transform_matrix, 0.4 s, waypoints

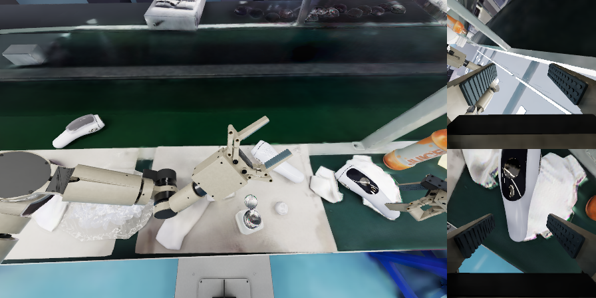R 457 -492 72, 15 14 -98, 63 -78 -2, 75. L 530 -103 290, 36 -78 51, 47 62 62, 75. Base. Head 0 63. Camera 382 0 527, 46 0 -89, -1 -100 0
right matrix: 0.764 0.629 0.146 0.457 0.613 -0.778 0.140 -0.492 0.202 -0.018 -0.979 0.072; gripper: 0.075
left matrix: 0.803 0.475 0.360 0.530 -0.019 0.624 -0.781 -0.103 -0.595 0.620 0.511 0.290; gripper: 0.075
base: 0.000 0.000 0.000
head: 0.000 1.098

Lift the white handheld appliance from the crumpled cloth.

right matrix: 0.788 0.597 0.149 0.460 0.580 -0.801 0.144 -0.478 0.205 -0.027 -0.978 0.030; gripper: 0.076
left matrix: 0.804 0.474 0.360 0.530 -0.019 0.624 -0.781 -0.103 -0.595 0.621 0.511 0.290; gripper: 0.076
head: -0.001 1.096
